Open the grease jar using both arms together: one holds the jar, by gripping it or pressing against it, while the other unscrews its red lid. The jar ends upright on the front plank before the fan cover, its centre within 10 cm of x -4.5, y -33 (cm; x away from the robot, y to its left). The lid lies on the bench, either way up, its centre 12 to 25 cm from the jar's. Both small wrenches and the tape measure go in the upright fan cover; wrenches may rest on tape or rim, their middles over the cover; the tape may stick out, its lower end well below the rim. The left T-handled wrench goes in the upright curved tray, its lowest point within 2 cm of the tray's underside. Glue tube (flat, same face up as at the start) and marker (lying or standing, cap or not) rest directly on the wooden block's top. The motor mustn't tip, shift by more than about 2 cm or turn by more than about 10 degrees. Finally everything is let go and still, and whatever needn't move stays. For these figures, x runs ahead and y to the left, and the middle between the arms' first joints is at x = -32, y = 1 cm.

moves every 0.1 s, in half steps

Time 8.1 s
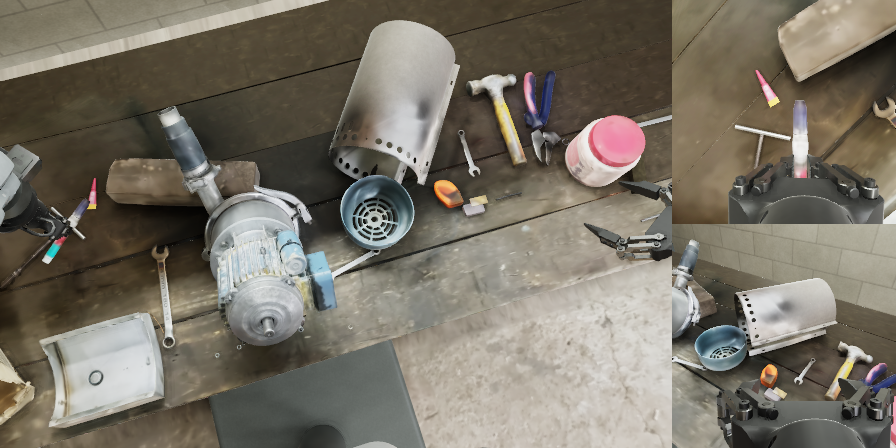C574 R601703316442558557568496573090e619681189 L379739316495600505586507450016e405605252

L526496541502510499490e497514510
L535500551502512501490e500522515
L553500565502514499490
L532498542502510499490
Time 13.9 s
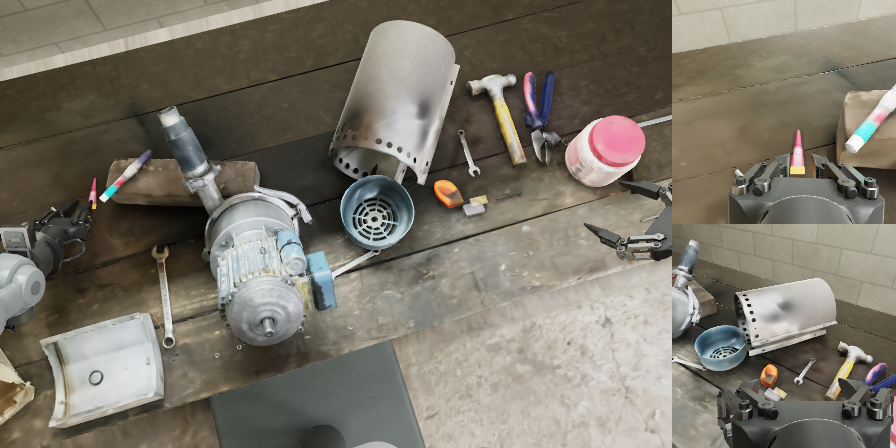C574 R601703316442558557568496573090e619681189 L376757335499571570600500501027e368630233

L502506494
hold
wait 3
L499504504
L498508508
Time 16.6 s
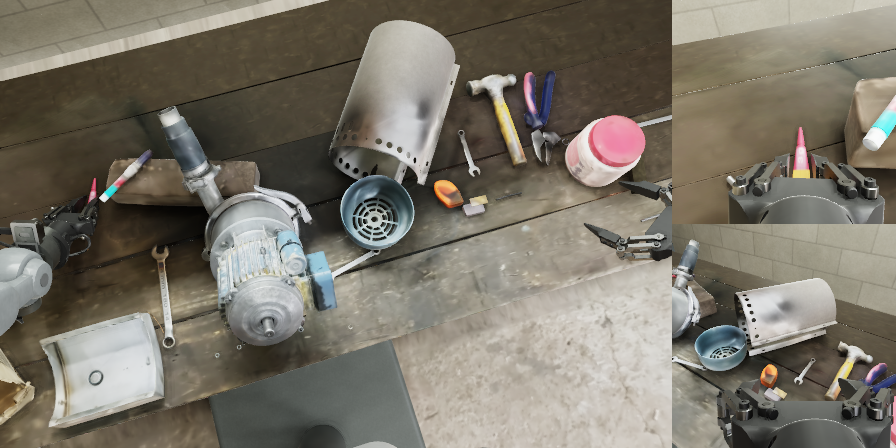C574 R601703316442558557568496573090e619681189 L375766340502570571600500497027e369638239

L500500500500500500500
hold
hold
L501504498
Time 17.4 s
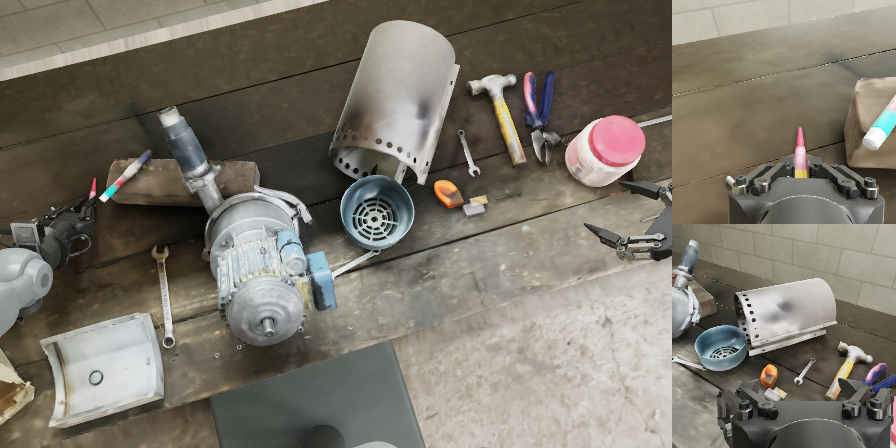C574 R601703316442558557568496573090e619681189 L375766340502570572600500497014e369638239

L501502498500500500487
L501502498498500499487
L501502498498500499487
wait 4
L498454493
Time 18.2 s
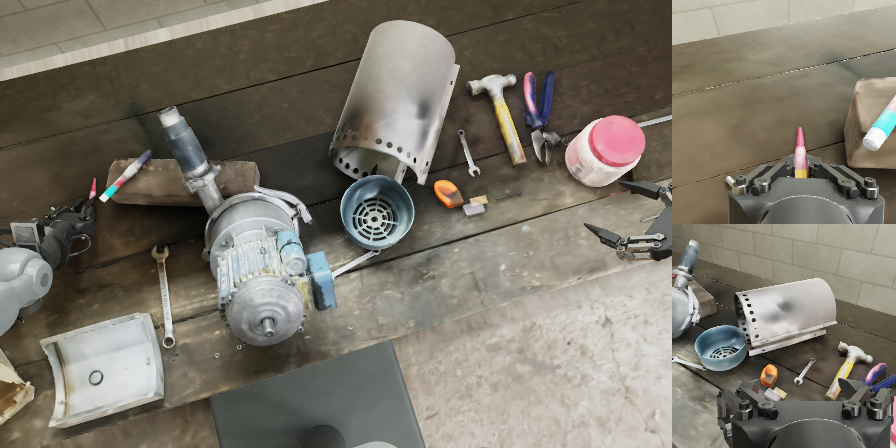C574 R601703316442558557568496573090e619681189 L375765339502571571600500497014e369637238

L495408488
L504376495504510501490
L519378491504520501490
L528408489502524501490
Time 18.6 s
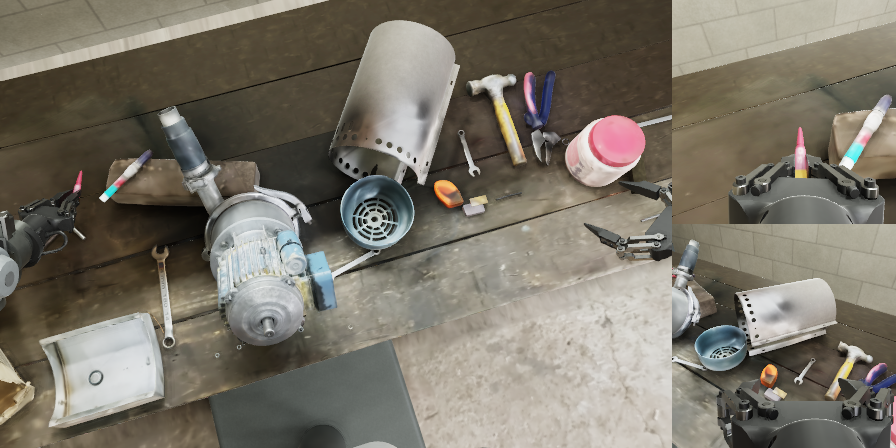C574 R601703316442558557568496573090e619681189 L377744337509570571599500487014e368623229

L535434495502526499490
L548464499500528500490
L552478506502530501490
L563490511502532501490
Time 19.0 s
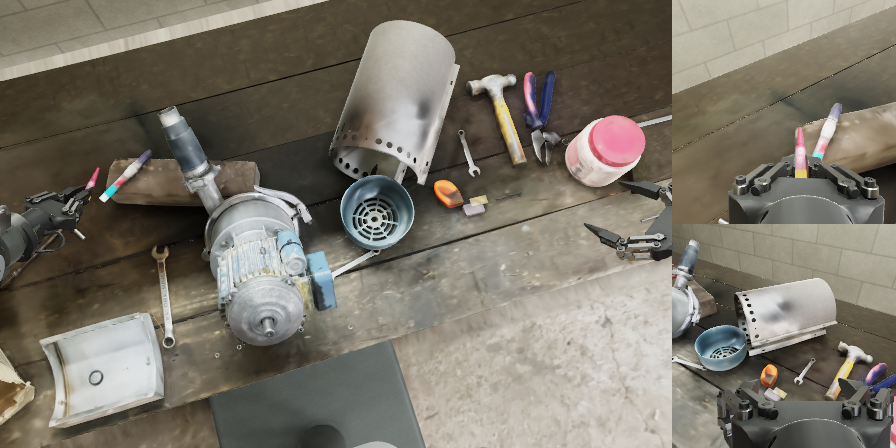C574 R601703316442558557568496573090e619681189 L388738336524571567594500466014e369619228

L567496514502532501490
L551498512502524501490
L548498513502524501490
L561500513502530499490
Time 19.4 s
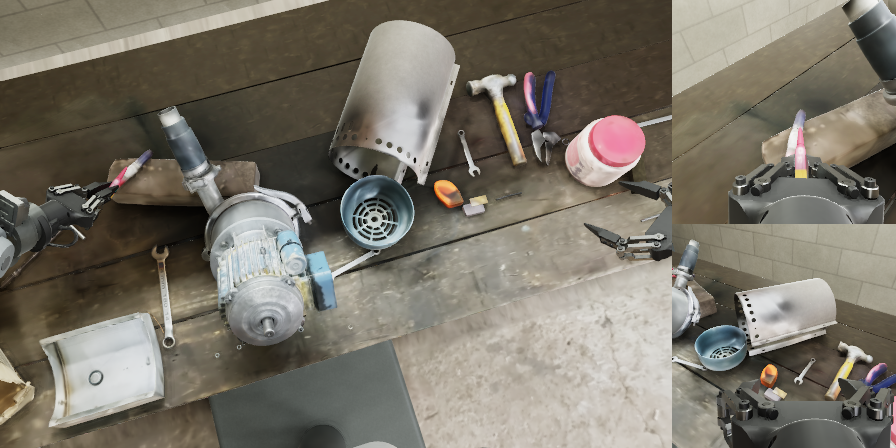C574 R601703316442558557568496573090e619681189 L400739338537570561585500448014e372620233

L550498514502522499490
L539506515502518501490
L546510515502520501490
L542508514500516500490
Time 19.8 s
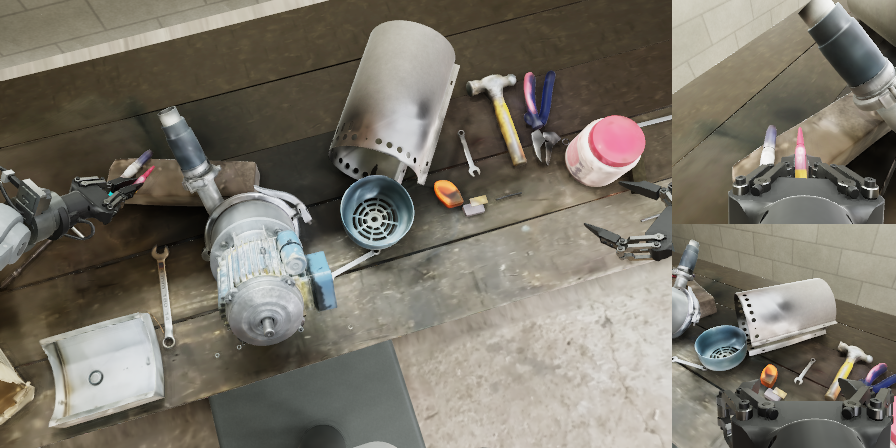C574 R601703316442558557568496573090e619681189 L409741339545570555577500436014e375622239

L525514513500508500490
L517518515
L513520512
L511512511
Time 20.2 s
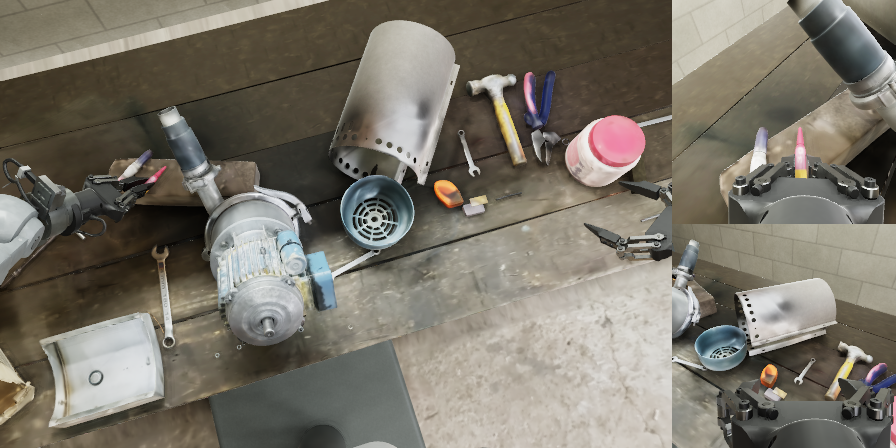C574 R601703316442558557568496573090e619681189 L413745341546571553576500435014e377625243

L511508511
L509506511
L509506511
L509506511502502499490
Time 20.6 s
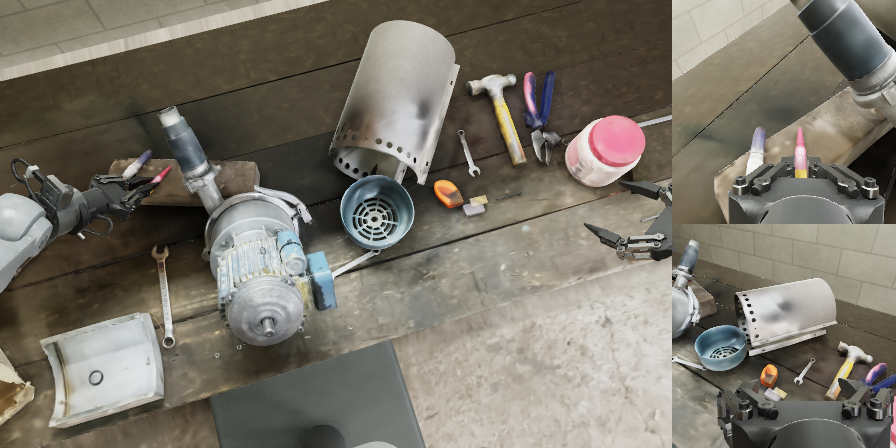C574 R601703316442558557568496573090e619681189 L414748342547571553575500434014e378627244

L510506509
L506502508502502499514
L505498505502500501512
L503498503500500500510
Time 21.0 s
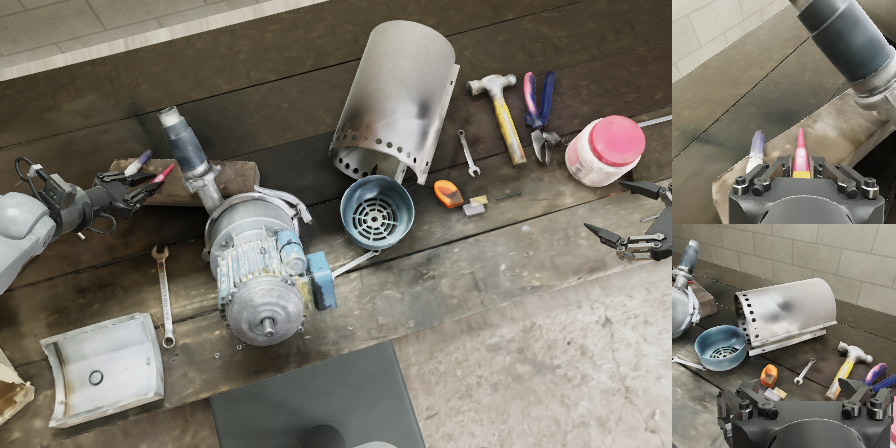C574 R601703316442558557568496573090e619681189 L415748343547570554575500434023e378628245

hold
hold
hold
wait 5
L483468485
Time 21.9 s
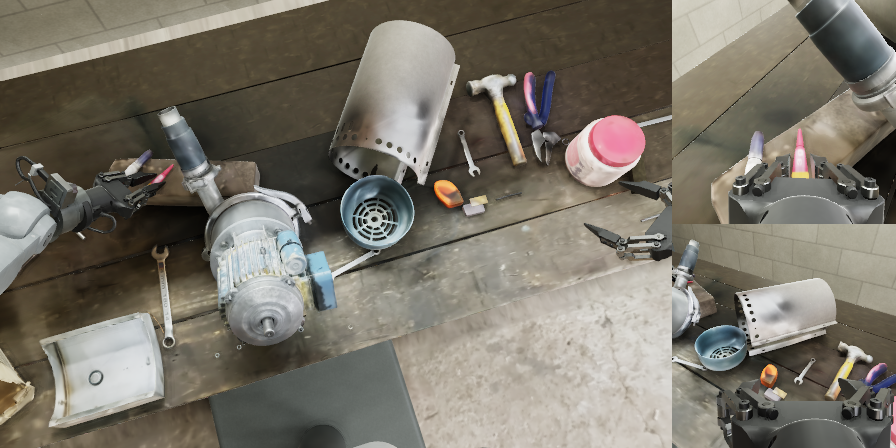C574 R601703316442558557568496573090e619681189 L415747343548570553575499434025e378627245

L466438472499500502500
L444440470493500510500
L445462468486500515500
L438480468480498519500
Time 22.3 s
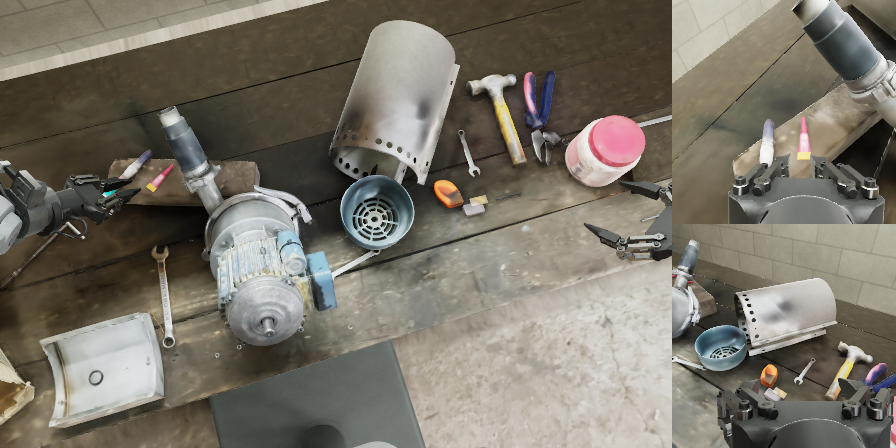C574 R601703316442558557568496573090e619681189 L406739336542578547575499434025e378618239

L433488467477498523500
L455490483487500515500
L452494487488500513500
L437504472481500517500
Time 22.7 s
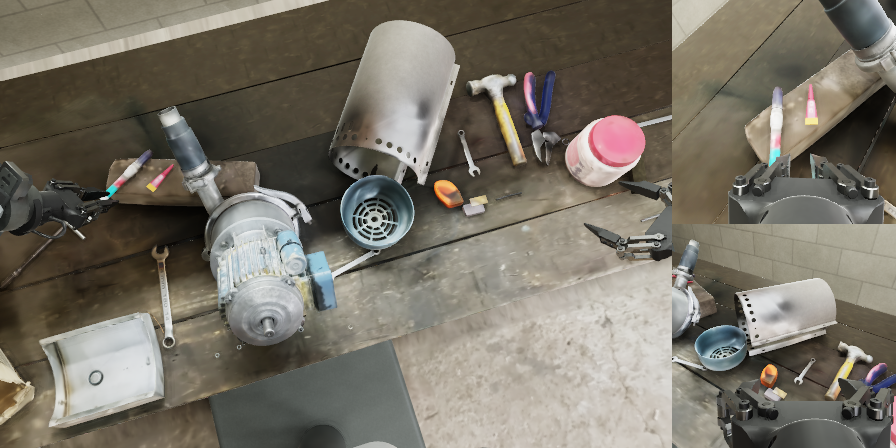C574 R601703316442558557568496573090e619681189 L396739330533588535575498434025e381613240

L444498484487498517500
L444502486487498515500
L436510478483500516500
L429512480485500517500
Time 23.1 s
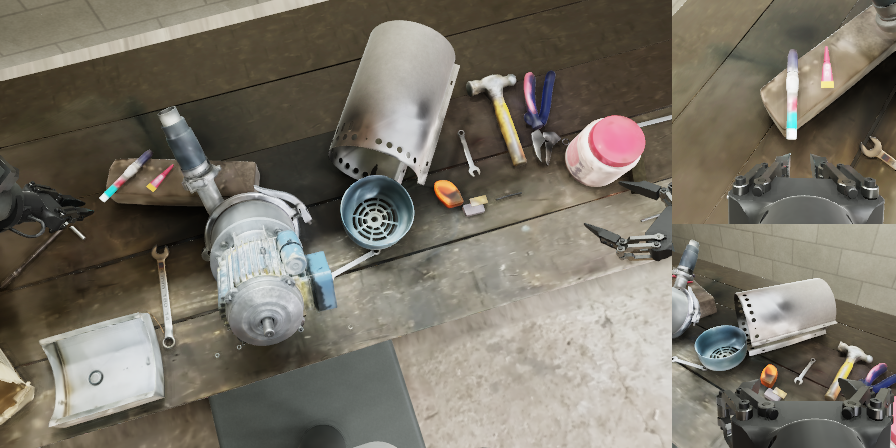C574 R601703316442558557568496573090e619681189 L385740325523594525575499434025e385613242

L431516481485498517496
L429520478485498517500
L429520478486500515500
L431528479486500513500
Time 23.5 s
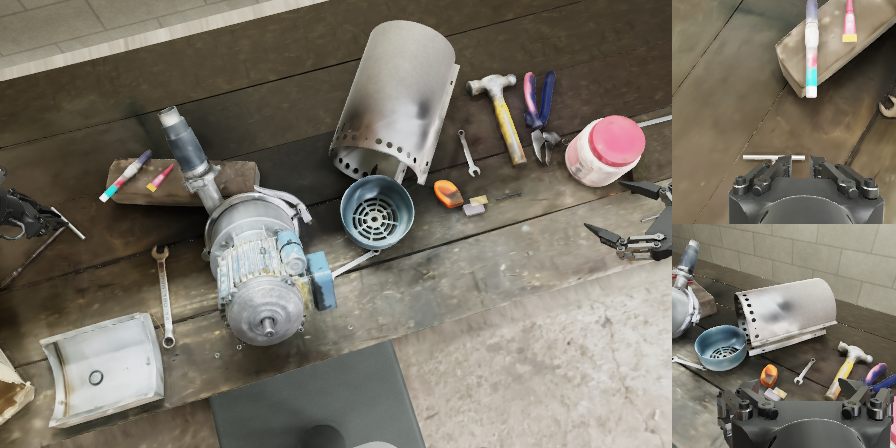C574 R601703316442558557568496573090e619681189 L372745321514598514575499434022e387616246

L433534481488498513500
L441534481490498512500
L460518489494500507500
L471518494
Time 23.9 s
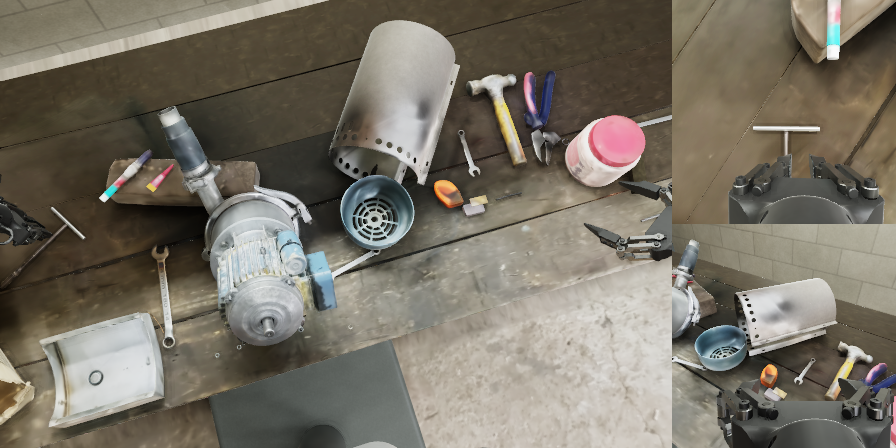C574 R601703316442558557568496573090e619681189 L363750318508599508576499435022e387621250

L474522497499500504500
L476526491
L477520494
L478514496
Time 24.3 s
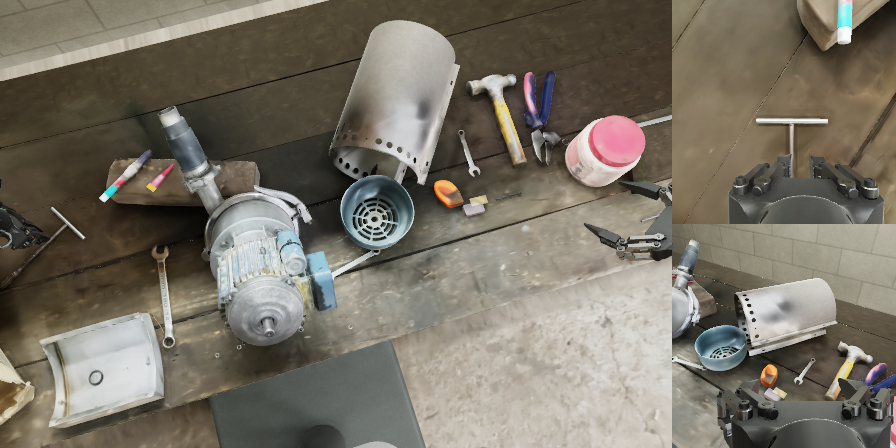C574 R601703316442558557568496573090e619681189 L360755316507599508576500435022e386625251

L482512497
L484510498499500502500
L485510496
L485510496
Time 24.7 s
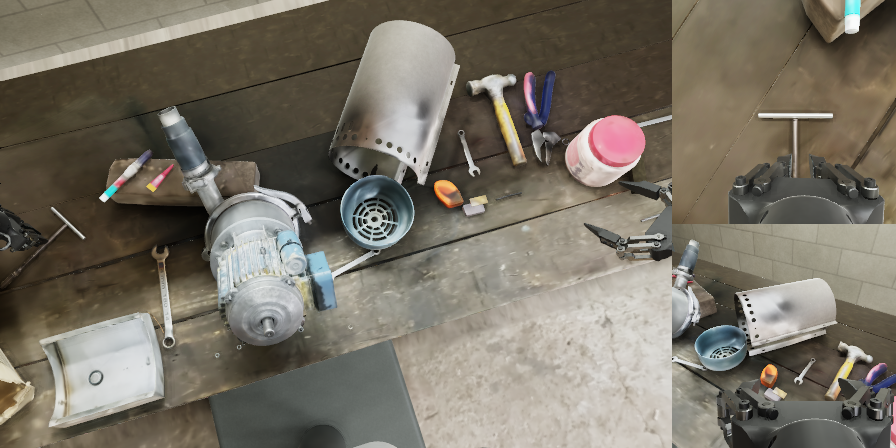C574 R601703316442558557568496573090e619681189 L358758316507600507576500435022e385627251

L487510496
L488504497
L492500500
L492498500
L494498500
L494498500
L494498500
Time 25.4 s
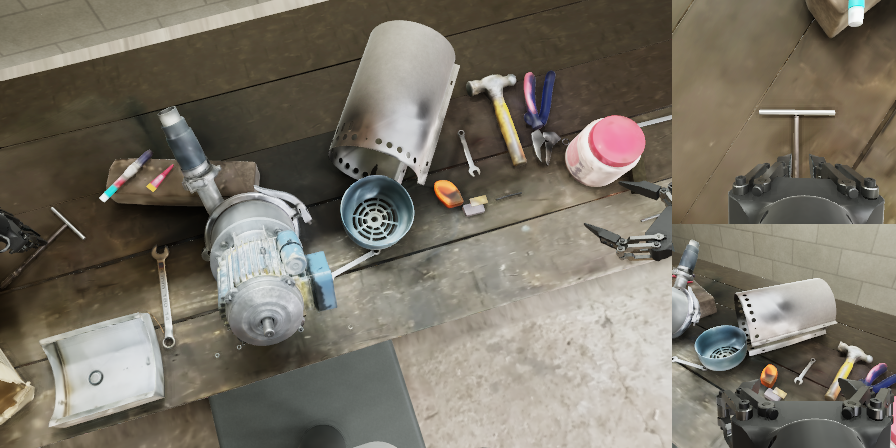C574 R601703316442558557568496573090e619681189 L357759315507600507576500435022e385628251

L494498500
L496498501
hold
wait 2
L500506500499500502500
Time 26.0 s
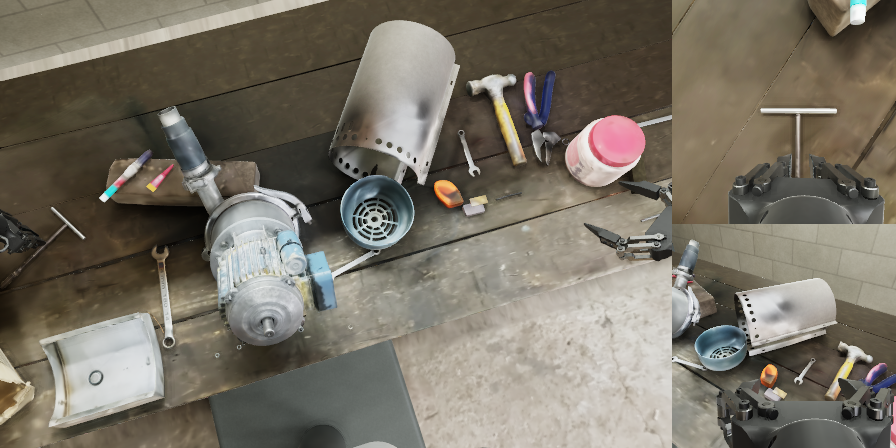C574 R601703316442558557568496573090e619681189 L356759316506600507576500435022e385628251

L500512500
L501512498
L501514498
L502516501
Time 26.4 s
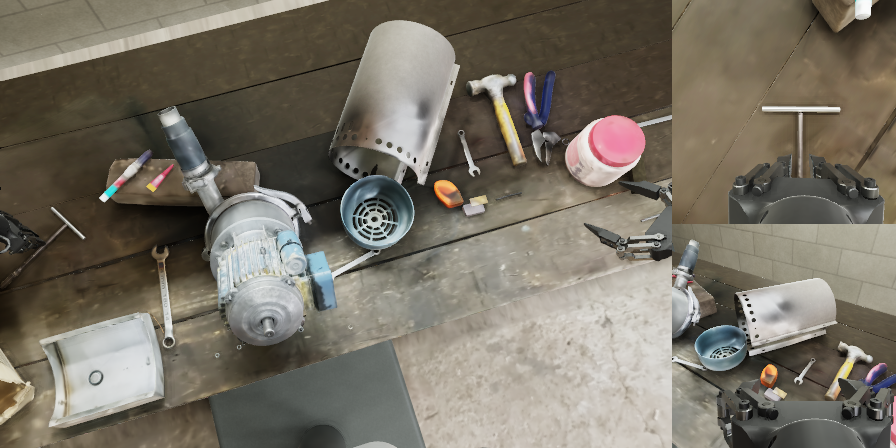C574 R601703316442558557568496573090e619681189 L355761315505600507576501435022e385629252

L504514501
L506514502
L505514504
L506514502
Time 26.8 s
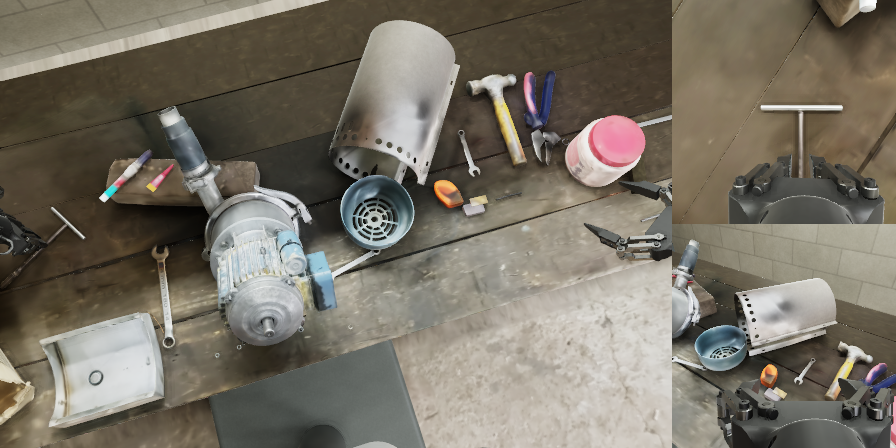C574 R601703316442558557568496573090e619681189 L355763315505600507576501435022e385631252

L506514502
L505516504
L506514502
L506510502
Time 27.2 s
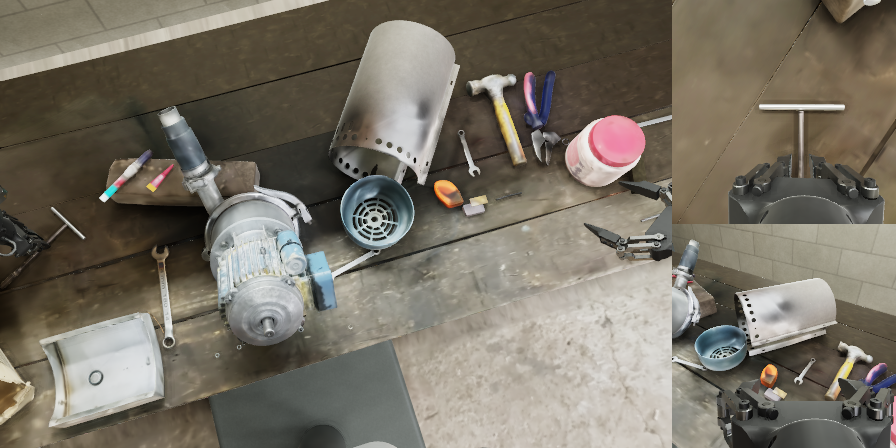C574 R601703316442558557568496573090e619681189 L355765315505600507576501435022e384633253

L506508502
L506510502
L506510502
L506510502
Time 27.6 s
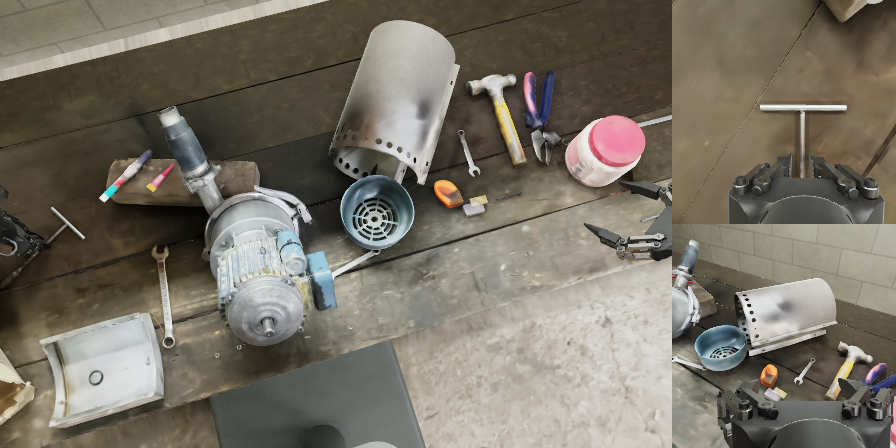C574 R601703316442558557568496573090e619681189 L355766316505600507576501435022e384634253

L500500500
L500500500
hold
hold
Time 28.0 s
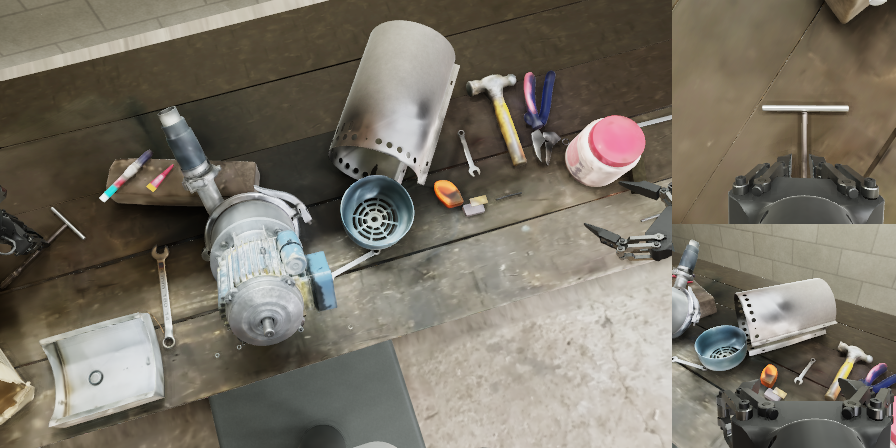C574 R601703316442558557568496573090e619681189 L354766316505600507576501435021e384634253

L503504497
L502506499
L502506499500500500479
L502504499500500500479
L502502499500500500489
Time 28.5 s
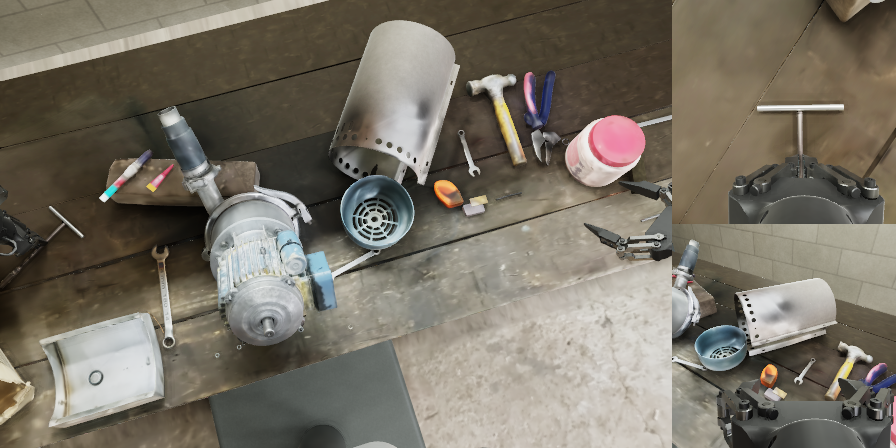C574 R601703316442558557568496573090e619681189 L354767316505600507576501435006e384634253

L502500501500500500495
L502502499500500500495
L502502499500500500495
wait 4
L513454491500502500495
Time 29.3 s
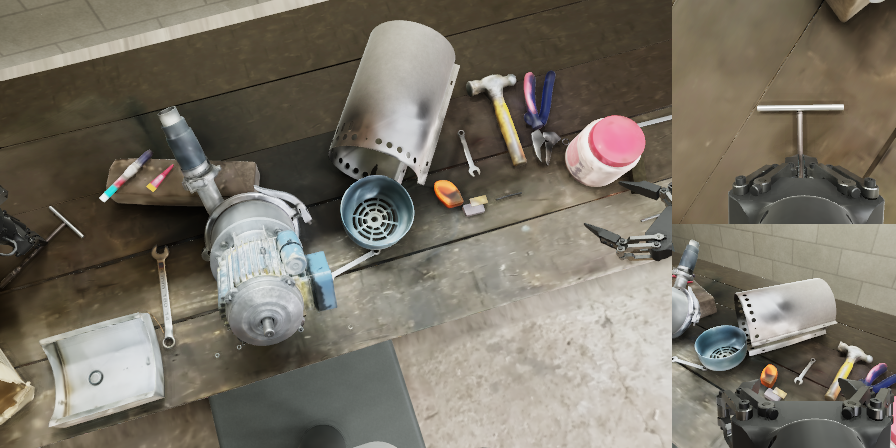C574 R601703316442558557568496573090e619681189 L355766315505600507576501435006e385632252

L523408484501506498495
L536390475504514499495
L552406456505520497495
L568422436502524494495
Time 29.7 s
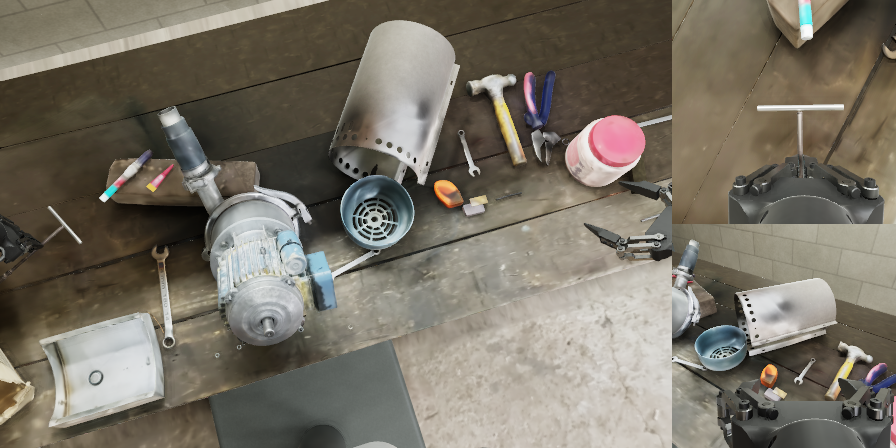C574 R601703316442558557568496573090e619681189 L364747309508599509568501426006e386613244

L569426432504526495495
L561448438504522495495
L552468442503516497495
L547476445503514497495
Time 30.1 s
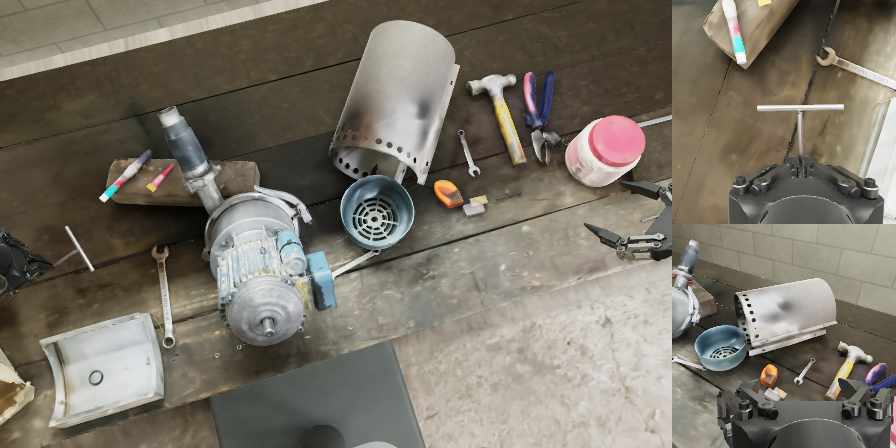C574 R601703316442558557568496573090e619681189 L376737297512599510556502417006e388599233

L533480464501510496495
L530490461501510498495
L535494450502512499495
L546494440502512499495
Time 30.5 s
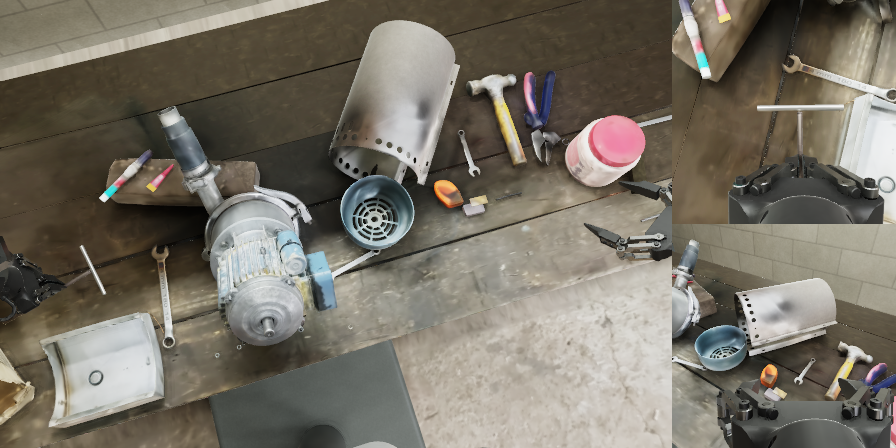C574 R601703316442558557568496573090e619681189 L383735288514598510549502413006e388594227

L530496459501508498495
L532496459501508498495
L534498451502510499495
L546498440501512496495
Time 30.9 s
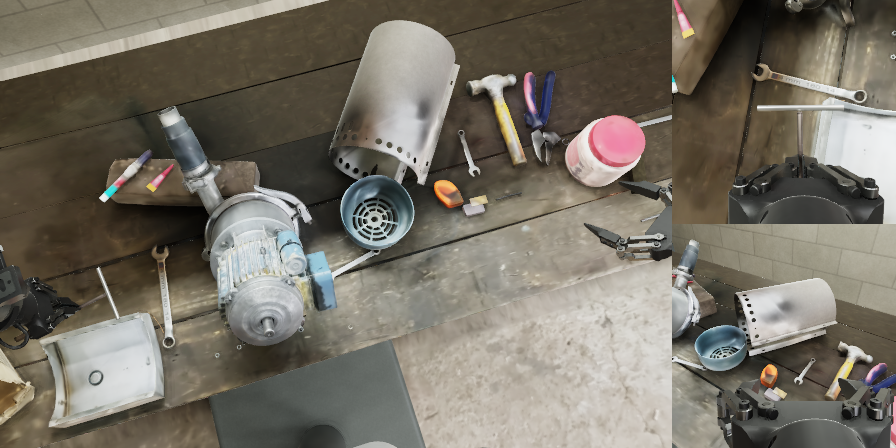C574 R601703316442558557568496573090e619681189 L391735278516598510543502410006e389590221

L531500457501508498495
L530498461502508499495
L536498452502512499495
L546498440501512496495
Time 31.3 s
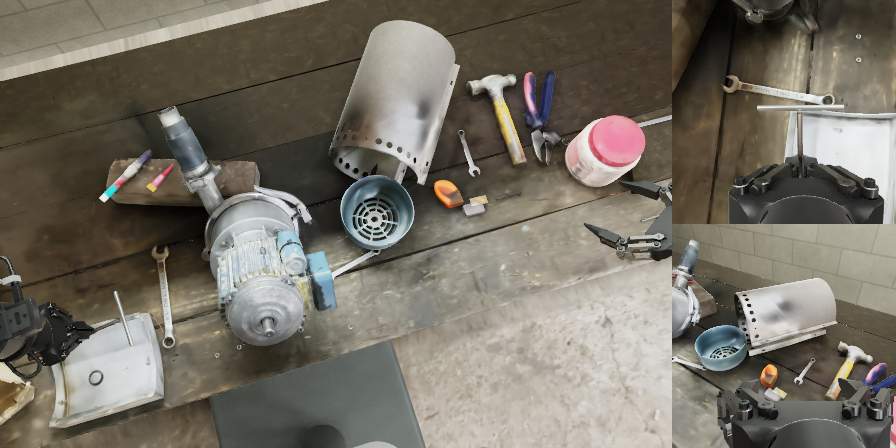C574 R601703316442558557568496573090e619681189 L398735268518598510536503407006e390587216

L530498459501508498495e495490472
L525506463502508499495
L530514461505508497495
L527526462502506492495
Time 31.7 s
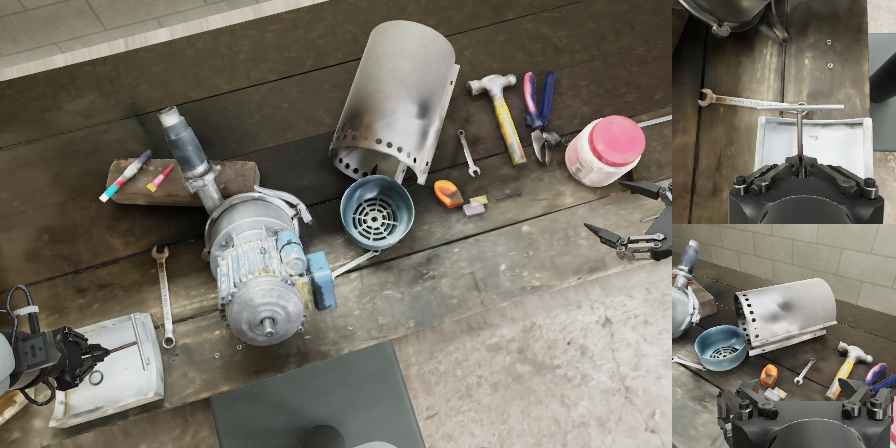C574 R601703316442558557568496573090e619681189 L404738260521597511531504405006e388587212

L516536473502504492495
L500554485504502493495
L496560491505500491495
L491556495502498492495
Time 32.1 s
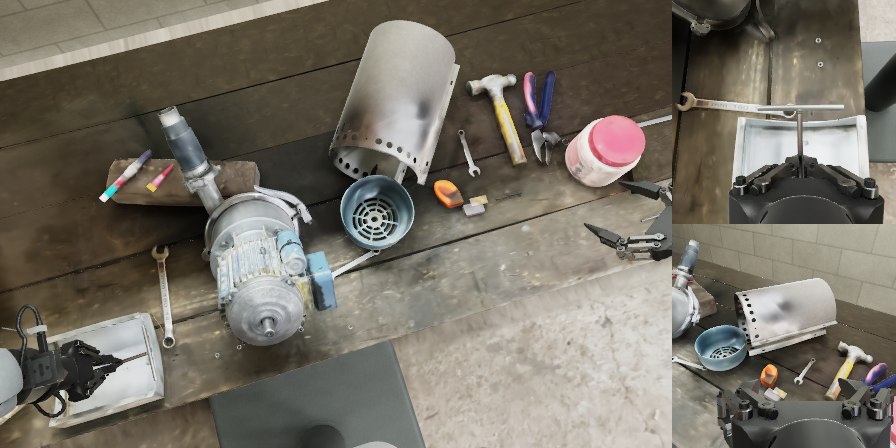C574 R601703316442558557568496573090e619681189 L405748257527595513530504405006e381594215

L492542500502500494495
L491532502
L489526501499500502495
L491522502
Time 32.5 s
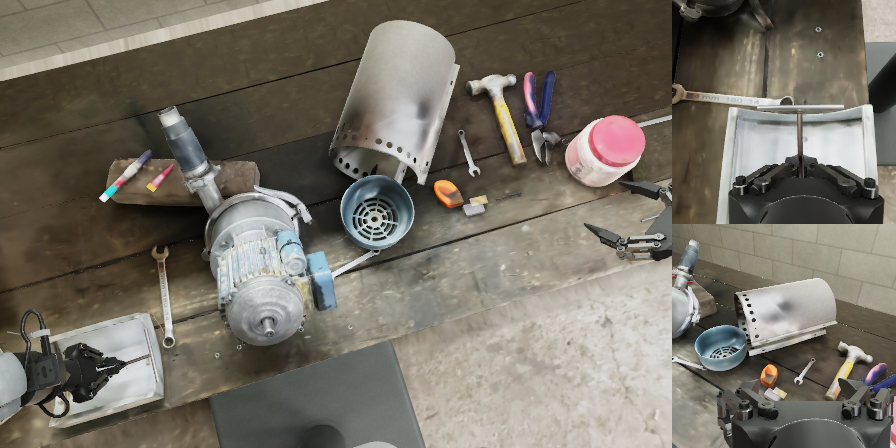C574 R601703316442558557568496573090e619681189 L404755257529595513530504405006e377599218

L493518502
L491516502
L491516502499500504495
L491516504
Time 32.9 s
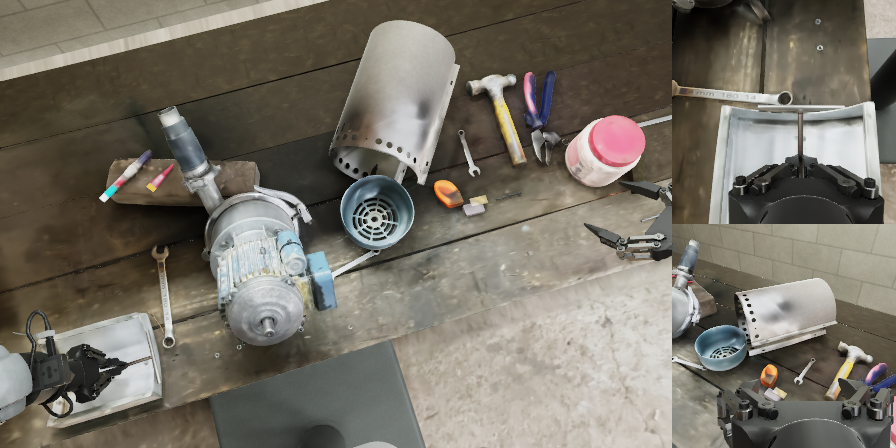C574 R601703316442558557568496573090e619681189 L404758256528595512530504405006e376602221

L491514504
L491510504
L491508502499500502519
L500500500500500500519
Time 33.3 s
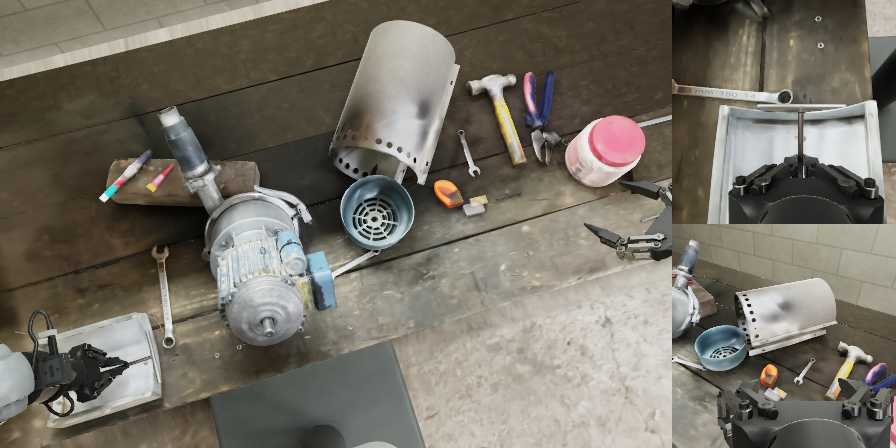C574 R601703316442558557568496573090e619681189 L404759256528595512530503405014e376602222

L500500500500500500515
hold
L496502501
L497500503
L497500503
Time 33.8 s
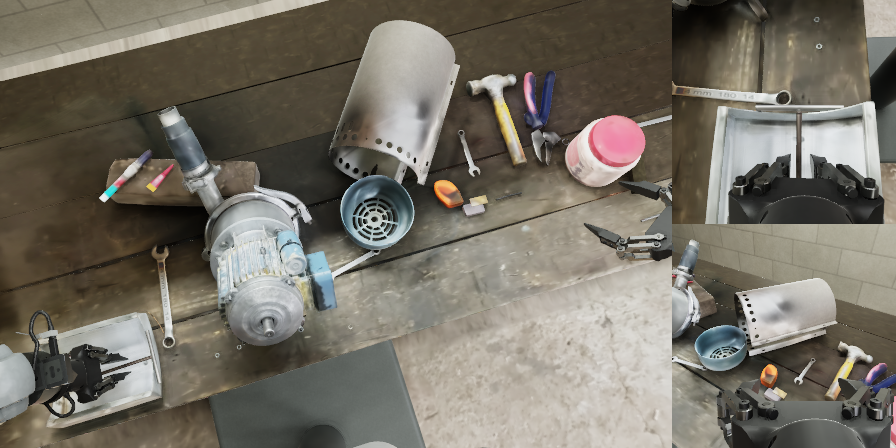C574 R601703316442558557568496573090e619681189 L404759256528595512529503404024e376602222

L497500503500500500477
L497500503500500500477
L498500501500500500486
L499500502500500500495
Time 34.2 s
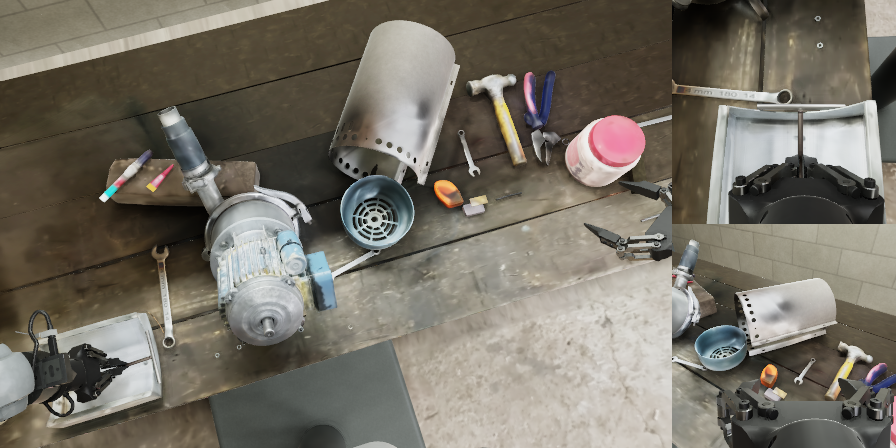C574 R601703316442558557568496573090e619681189 L404759256528595512529503404006e376602221

L499500502500500500495
L499500502500500500495
L500482500
L502466501
L501472502
L500486500
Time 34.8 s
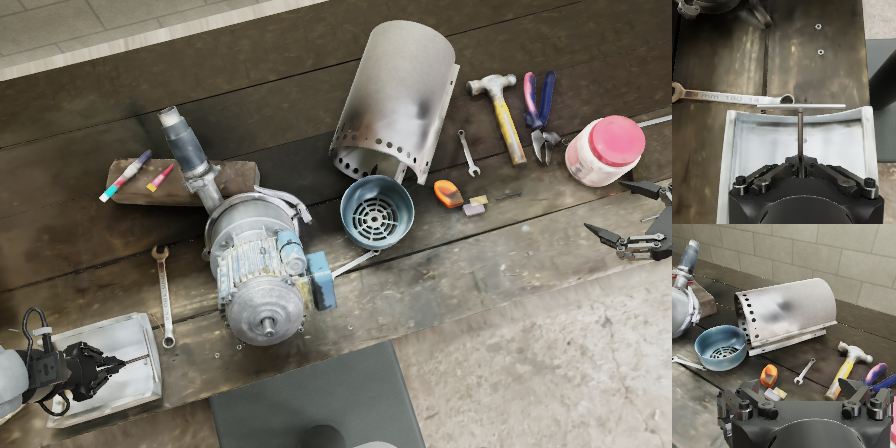C574 R601703316442558557568496573090e619681189 L404754257528595512529503404006e378599219

L497494497
L494494498
L489496501
L485498502
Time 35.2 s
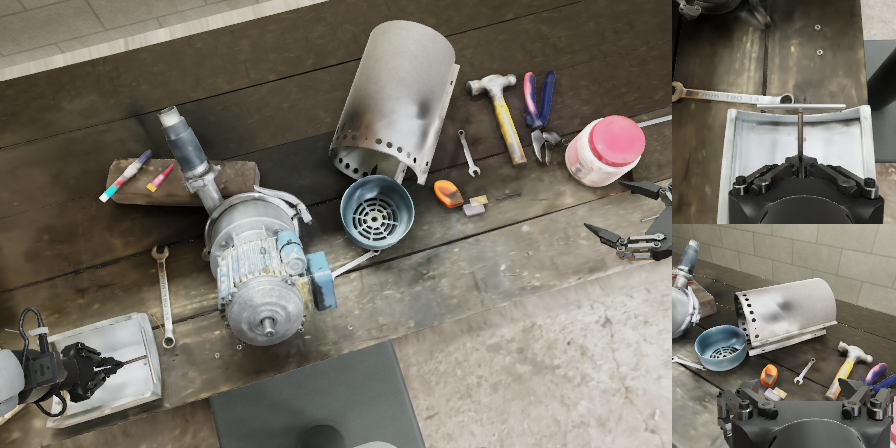C574 R601703316442558557568496573090e619681189 L403754257528595511529503404006e378599218

L481498503
L485500502
L491500502
hold
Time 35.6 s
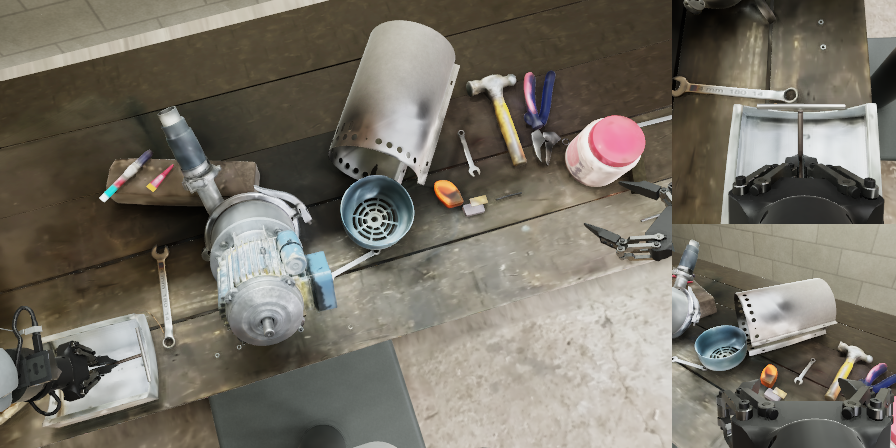C574 R601703316442558557568496573090e619681189 L401753257528595512530503405006e378599218

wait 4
L494498498
L490496497
L490496497
L496498501
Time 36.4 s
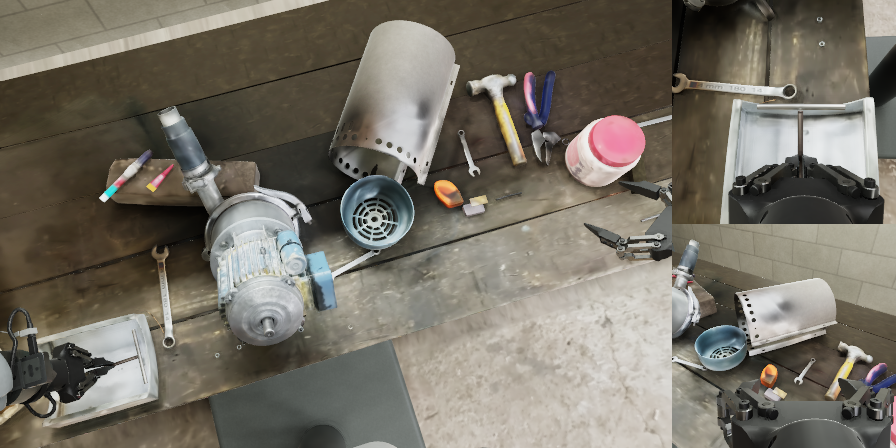C574 R601703316442558557568496573090e619681189 L400753256528595512529503404006e378598217

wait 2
L499502502
L500506500
L500512500
L500514500
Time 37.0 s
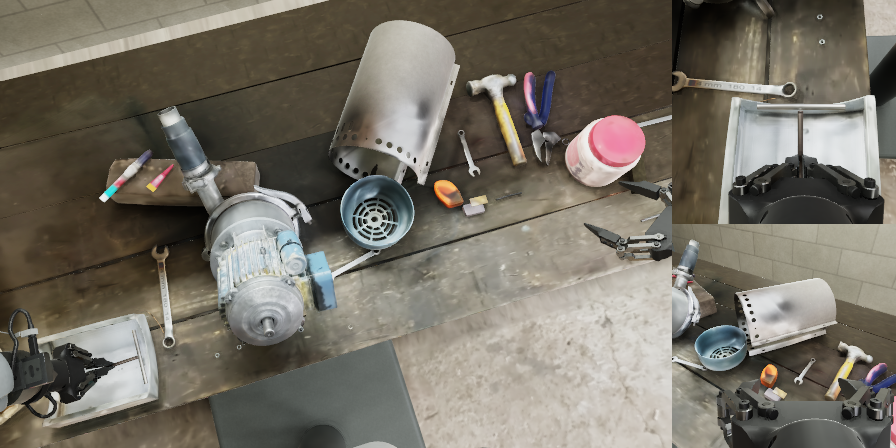C574 R601703316442558557568496573090e619681189 L399754256528595512530503405006e377599218

L499516502
L501512502
L499512502499500502495
L499514502501500504495
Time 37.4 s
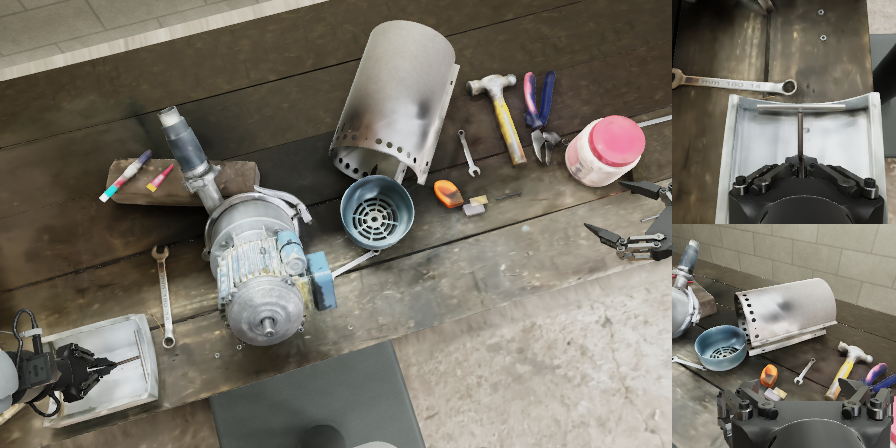C574 R601703316442558557568496573090e619681189 L399757256527596512530503405006e376601220

L500514500
L502514499498500508495
L501514498494500513495
L506512500495502511495
